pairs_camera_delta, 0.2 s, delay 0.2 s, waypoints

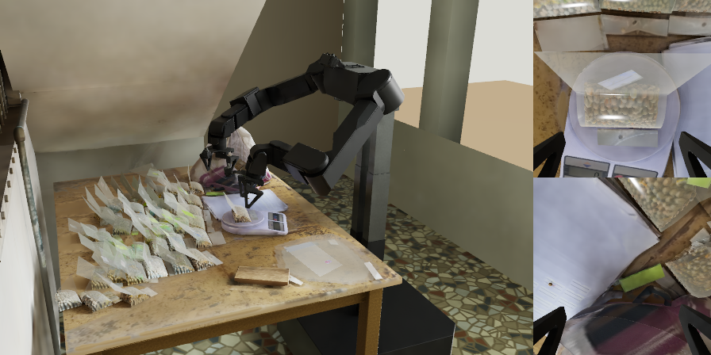R -189 -30 2082, -4 95 32, -88 -18 43, 99. L -74 77 1838, -29 92 27, -22 -34 91, 100. Camera 808, 0 -94 -34

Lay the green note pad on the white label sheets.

R: position x=-4 y=+0 z=+2 rotation rx=+0.1 ry=+5.7 rz=+1.8 grip=-43 | L: position x=+1 y=+1 z=+2 rotation rx=+0.0 ry=+0.3 rz=+0.0 grip=+1
